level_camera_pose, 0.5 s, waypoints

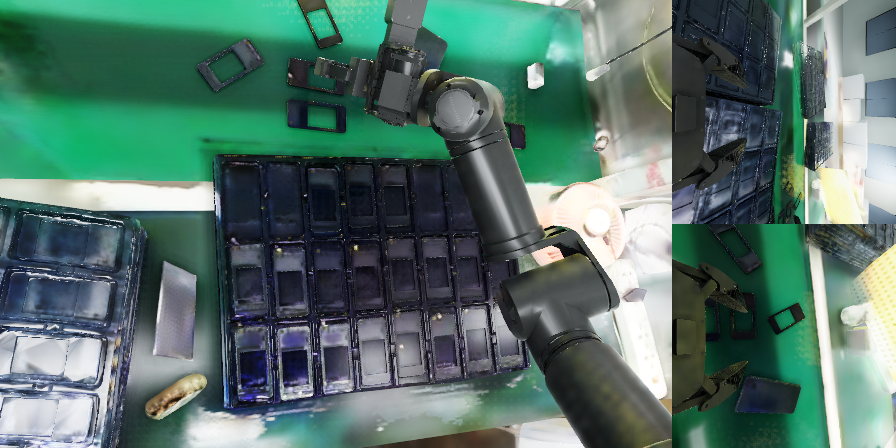R 310 812 424, 3 86 51, 100 0 -6, 92. L -394 626 -16, -3 58 81, 100 1 3, 92. Camera 845, 33 93 17, 94 -33 0
R578703356503586551600500494092 L402656246497558581600501503092

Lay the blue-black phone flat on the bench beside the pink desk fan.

R617704370527572564592500460092
